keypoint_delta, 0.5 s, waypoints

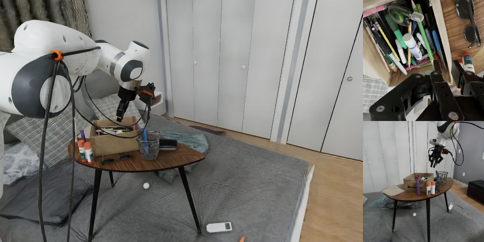R -282 380 899, -38 91 14, -4 14 -99, 22. Camera 567, -1 41 91, 100 2 0

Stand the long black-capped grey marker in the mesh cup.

R302508606600522479636513495
